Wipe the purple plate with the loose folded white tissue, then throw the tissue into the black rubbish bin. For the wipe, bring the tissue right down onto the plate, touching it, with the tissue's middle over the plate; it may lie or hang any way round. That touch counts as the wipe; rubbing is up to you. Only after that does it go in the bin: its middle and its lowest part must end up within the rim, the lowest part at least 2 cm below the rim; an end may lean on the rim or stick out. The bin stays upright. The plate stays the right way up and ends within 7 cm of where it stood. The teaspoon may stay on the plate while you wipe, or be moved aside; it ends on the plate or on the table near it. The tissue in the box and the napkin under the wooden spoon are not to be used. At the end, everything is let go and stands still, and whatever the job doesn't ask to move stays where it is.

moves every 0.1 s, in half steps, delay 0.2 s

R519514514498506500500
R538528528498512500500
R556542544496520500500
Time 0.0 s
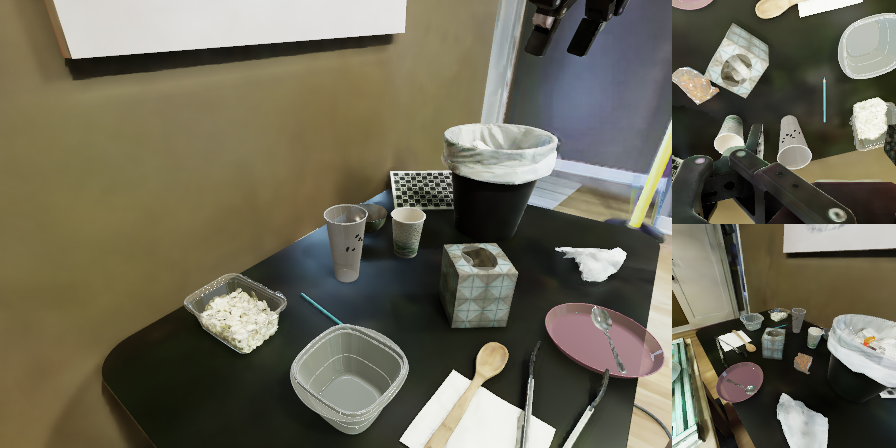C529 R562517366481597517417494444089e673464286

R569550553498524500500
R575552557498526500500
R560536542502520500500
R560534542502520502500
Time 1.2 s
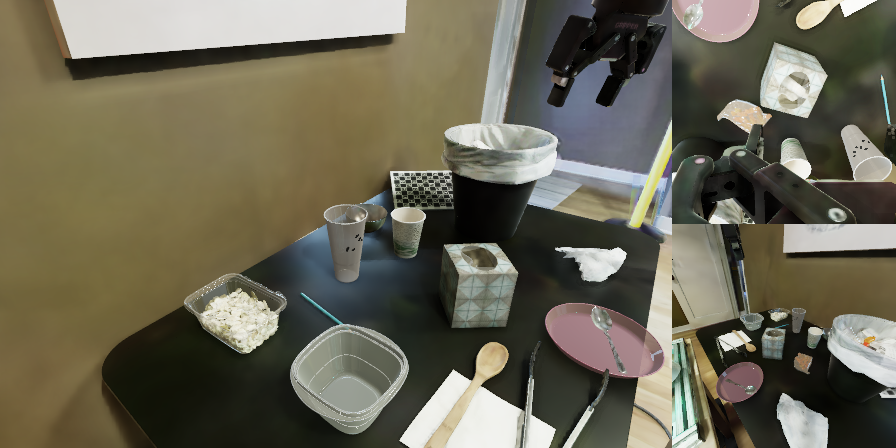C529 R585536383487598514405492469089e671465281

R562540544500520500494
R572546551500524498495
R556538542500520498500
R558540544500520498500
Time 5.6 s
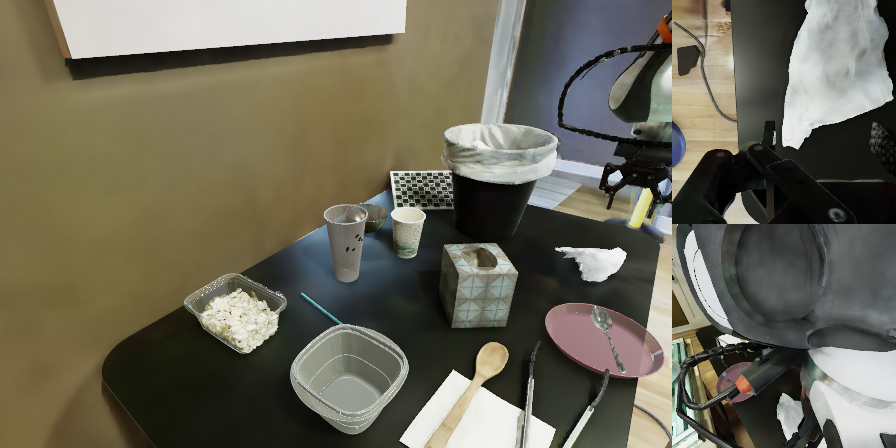C529 R665607442500600501423500564072e643461360

R520514520500506500500
R518514520500506502500
R518514520500506502500
R516514518
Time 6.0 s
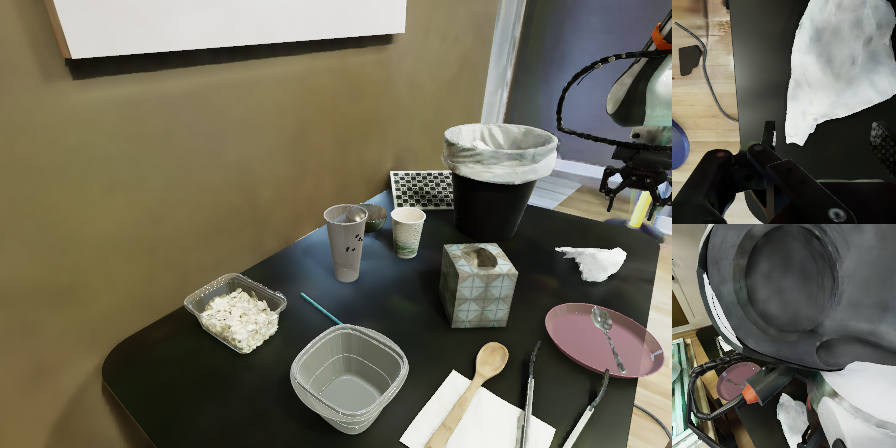C529 R667609444501600500425500566072e643463363

R513510515
R507506511
R505502511
R503500508
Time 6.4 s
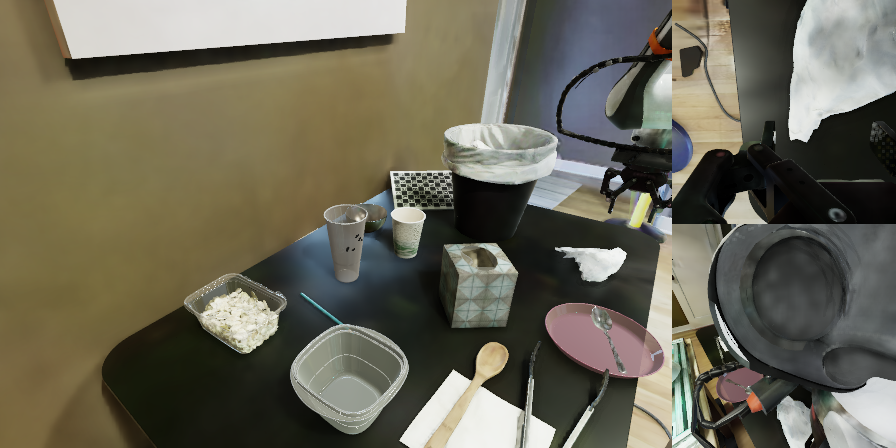C529 R669611445501600500426501568072e643464365

R503498508
R501498506
R501500506
hold
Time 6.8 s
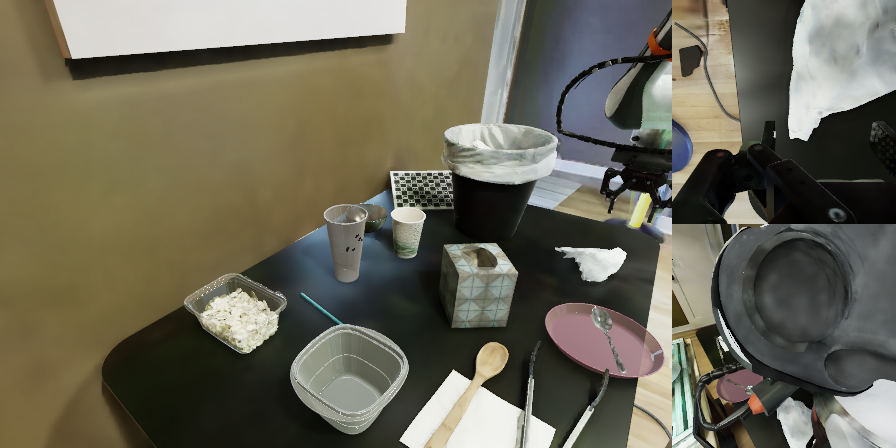C529 R670611446501600500426500568072e643464365

hold
hold
hold
hold
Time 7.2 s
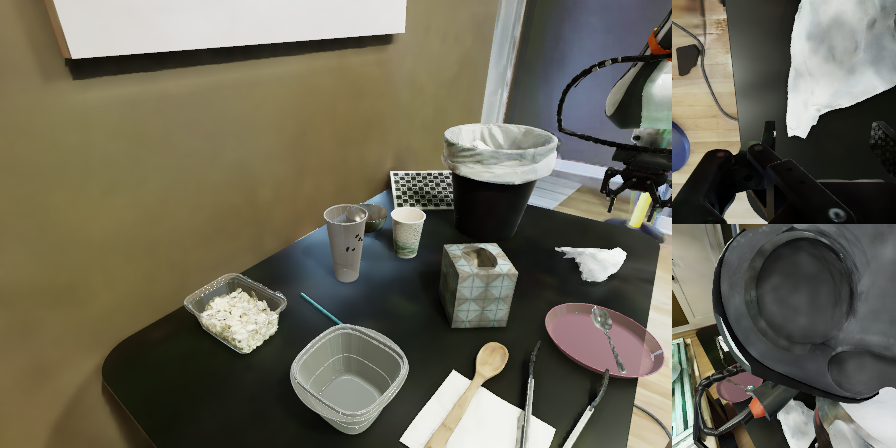C529 R670611446500600500426500568072e644465366

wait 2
R508520501500502500490
R518540506500500500490
R527568511500500500480
R537586518500500498488
R532576519502500496491
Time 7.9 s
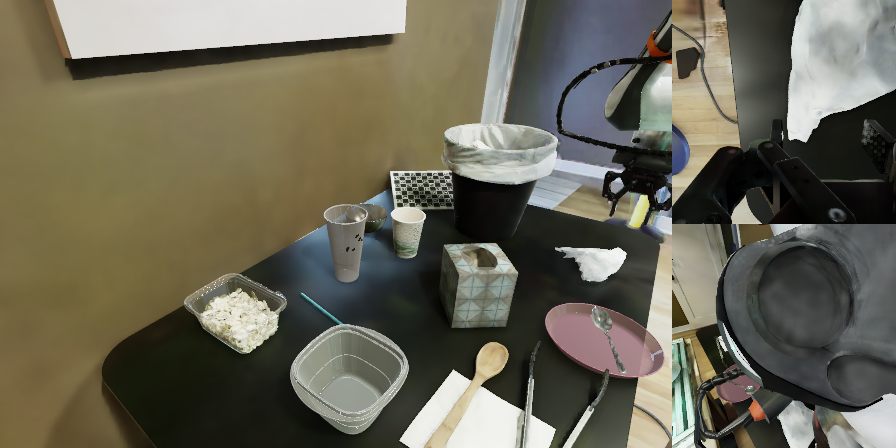C529 R671614446499600499426499568060e644467369

R532580521502500496489
R530578523504498496489
R524562520504498496489
R522558518
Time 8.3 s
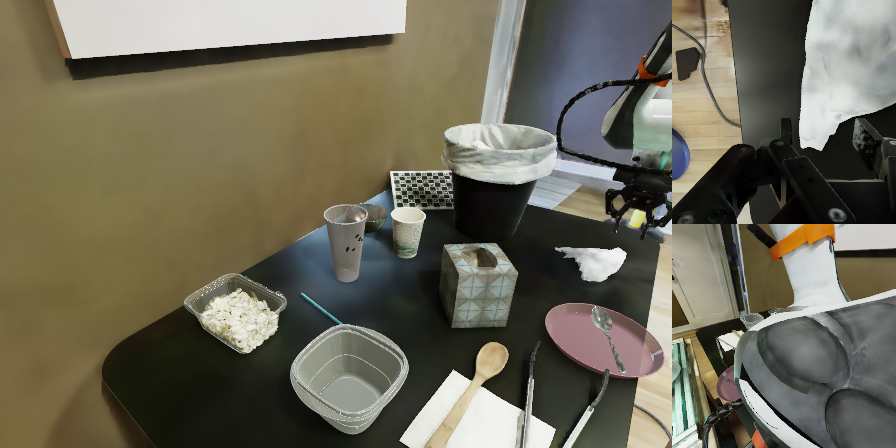C529 R675626447499600498427500568041e646473376

R518552518
R513538515
R511536513
R509534511
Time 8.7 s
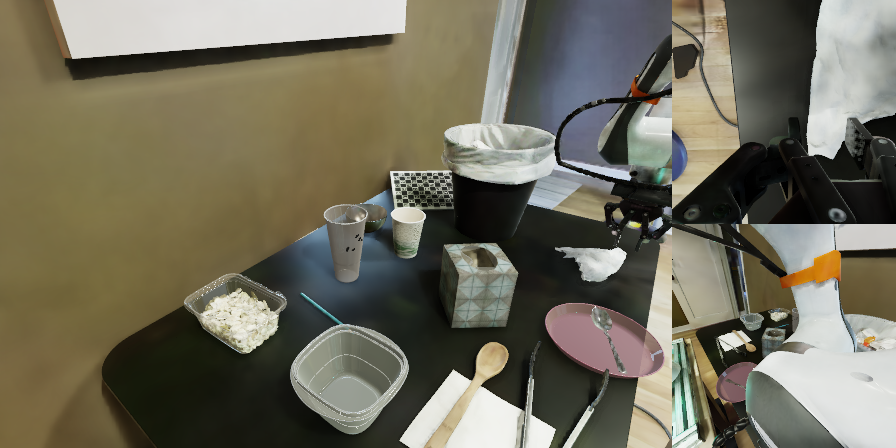C529 R677633448499600498426500568039e648479381

R507532511
R507524509
R507522509
R507520509
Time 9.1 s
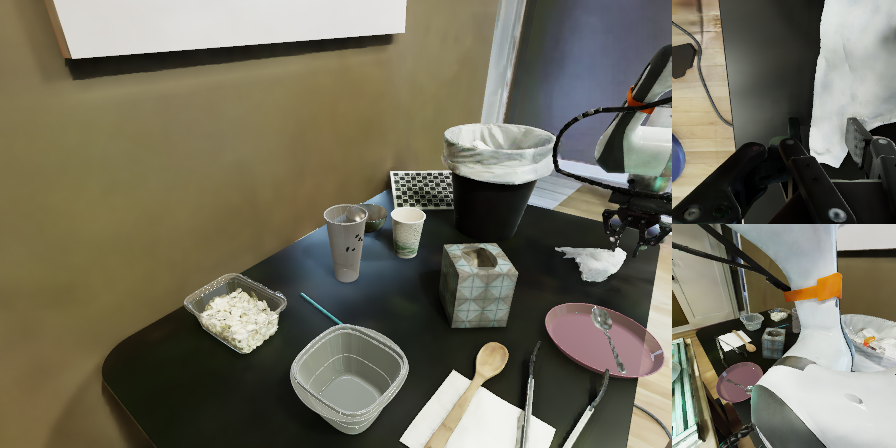C529 R677637448499600498426500567039e649482384

R505522507
R505524507
R506528505
R506526505
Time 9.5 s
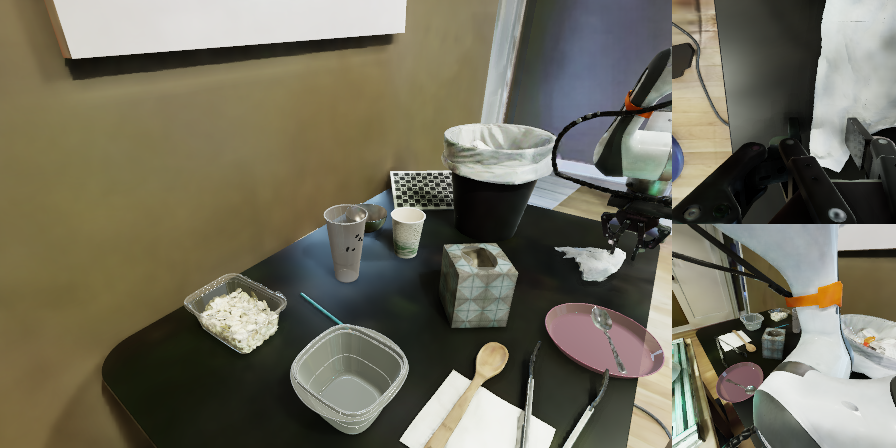C529 R677639449499600499426500568039e649484385

R506522505502500498461
R506522505502500498461
R508522503502500496464
R513524495500500496474
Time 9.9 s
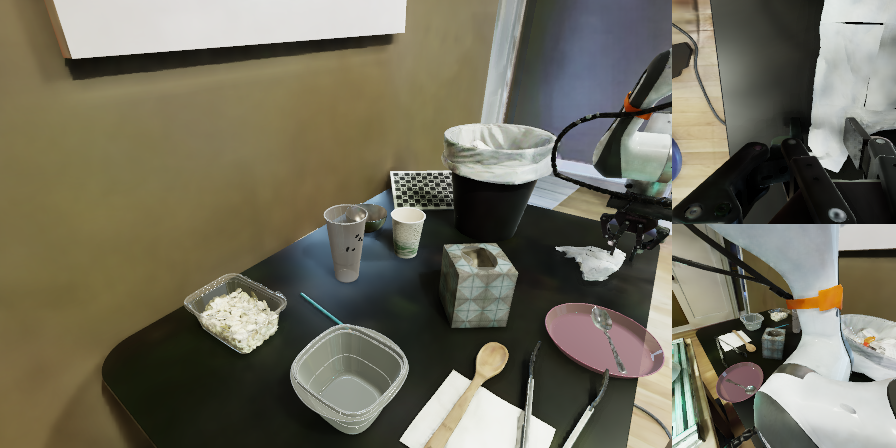C529 R677640450498600500426499567027e650484385

R513524493500500496483
R507524495500498496492
R505524494500498496492
R505524494500498496492
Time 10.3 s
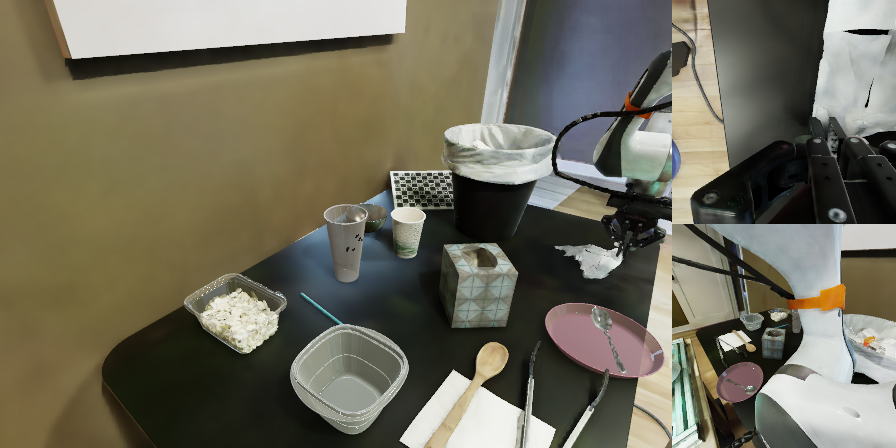C529 R678640450498600500426499568009e650484385

R505524494
R505524494
R505524494
R505524494
R505524494
R505524494
R505524494
R505524494
R505524494
R505524494
R505524494
R505524494
R503496492
R501470490
R486428477500504496492
R474388461500508496492
R455356442498516496492
R457378444498514498492
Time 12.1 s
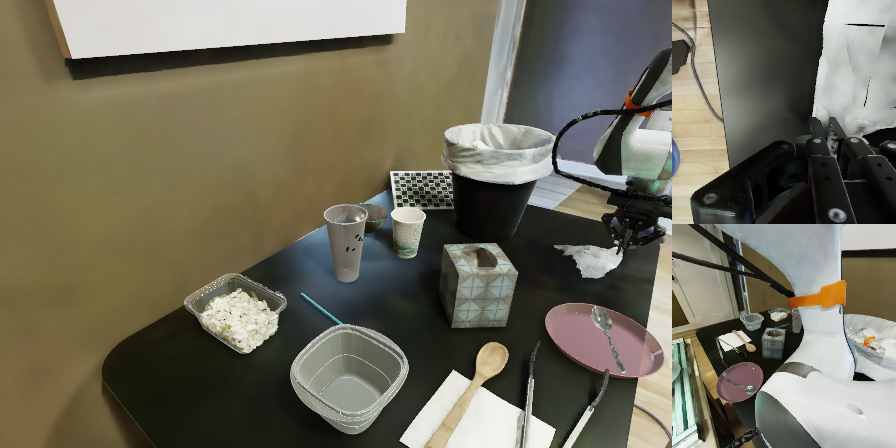C529 R677636451499600500427499568009e649481382

R450372431498516498492
R451372423498520498492
R450362415498524496492
R438354410500526496492
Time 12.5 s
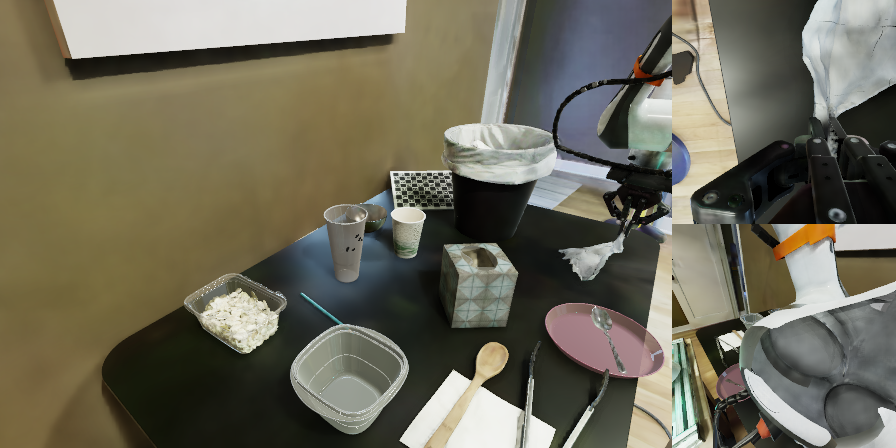C529 R671619446499600500432499573009e644469371

R449388423500518498492
R443390418500518500492
R436398410500522500492
R425394400500524500492
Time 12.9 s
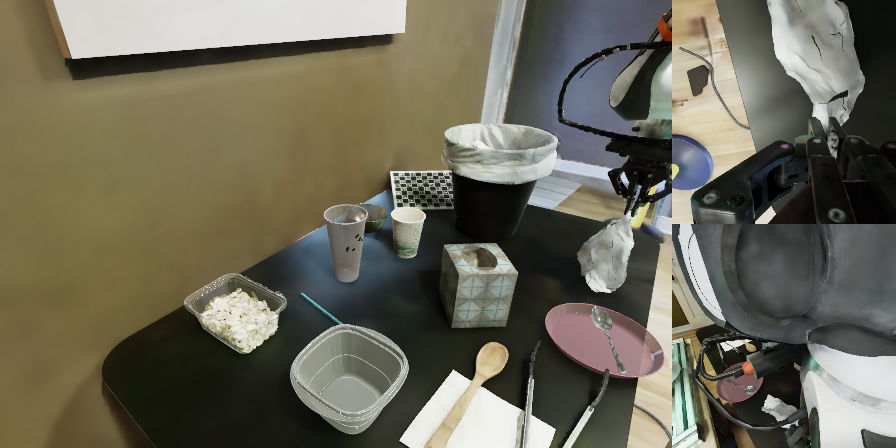C529 R665604440500600500438500579008e643459356

R415406398502524500492
R415422400504520500492
R419438404504520500492
R439458424504514500492
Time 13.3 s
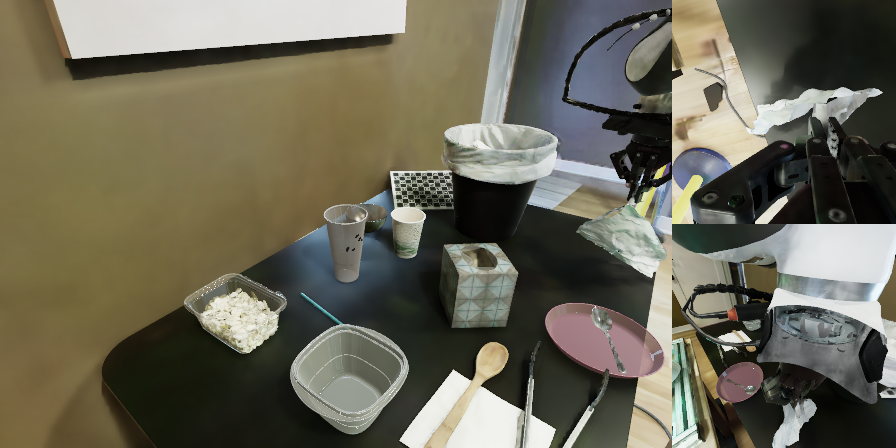C529 R654589428500600498448502585009e646452337

R441470426504514500492
R439478426504514500492
R429480419504516498492
R444484432504512498492
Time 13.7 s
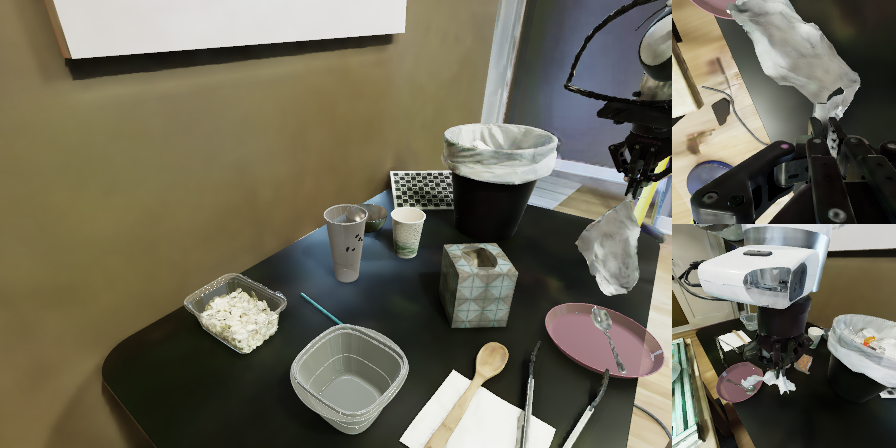C529 R646585421499600499453501588008e649451325

R442486430504512498492
R441490426504514498492
R431492419502516498492
R444494432504512498492
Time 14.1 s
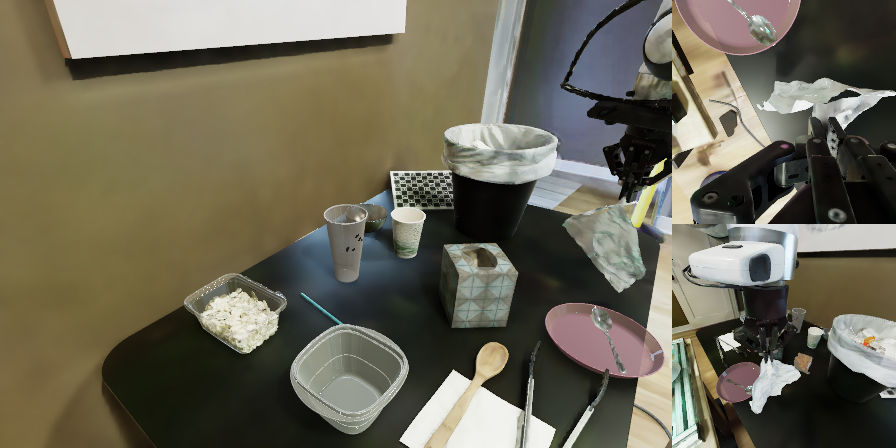C529 R636583412499600499459501591008e650451315

R440496432504514498492
R439500428504516500492
R431504421504516500492
R431526423504514502492
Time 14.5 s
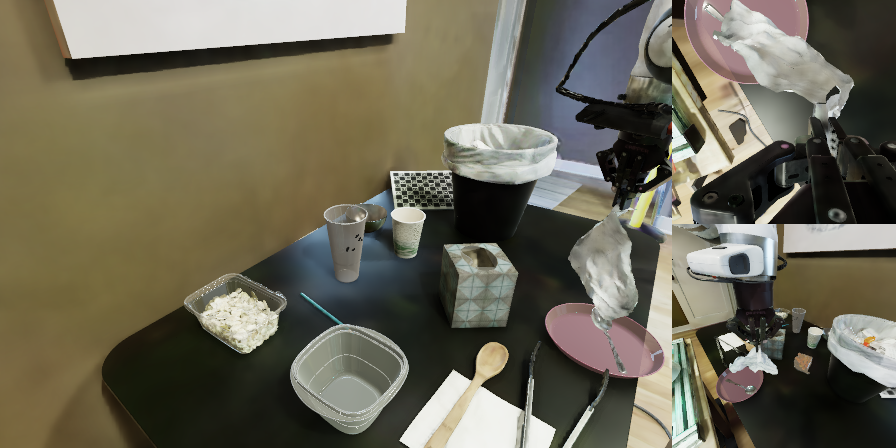C529 R628583404501600499464501593008e651451309

R436546430504510502492
R455544449504506502492
R475562469504506502492
R489574485504504502492
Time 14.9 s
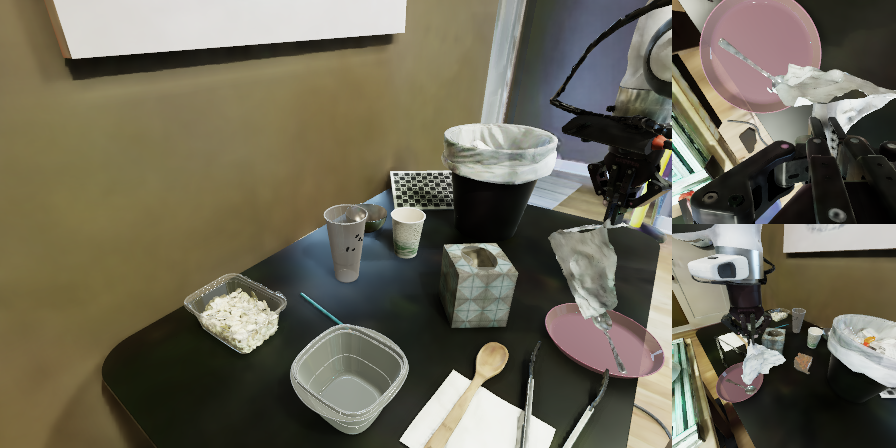C529 R620587395501600498468502595008e651452306

R495568493504504502492
R500570496
R504566500
R508560501
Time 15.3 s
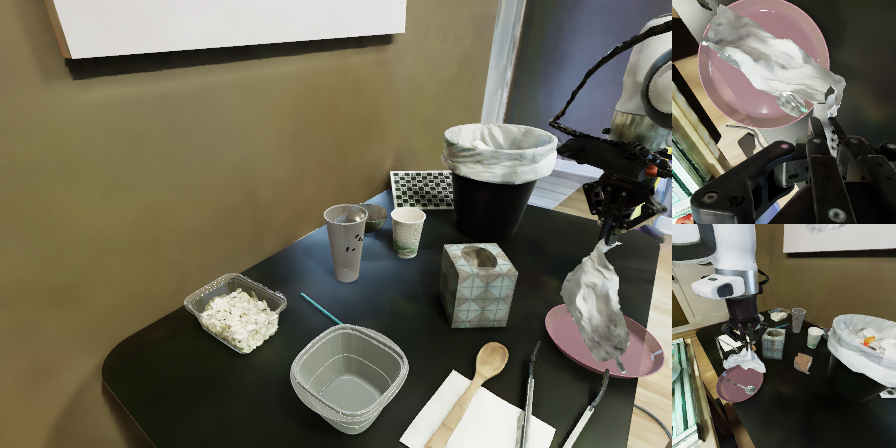C529 R619596393501600499468501595008e648451313

R508550501
R508542499
R508534501
R508530501
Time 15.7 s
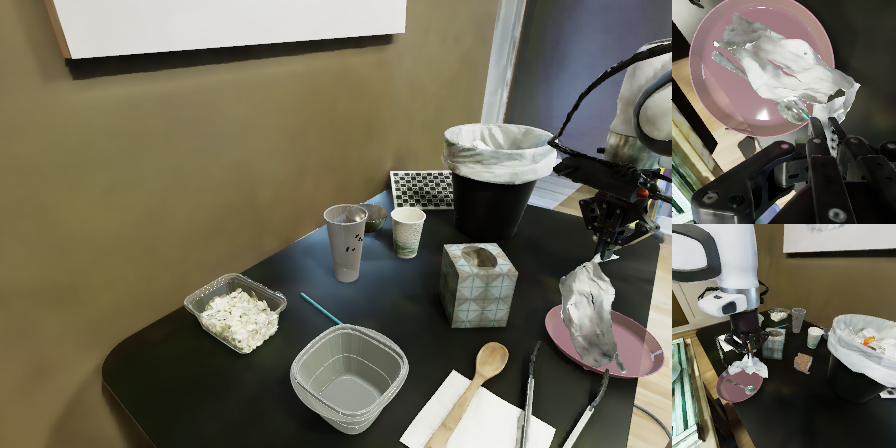C529 R619603393501600499469501595008e644450322

R508526501
R508526501
R508524503
R508524503
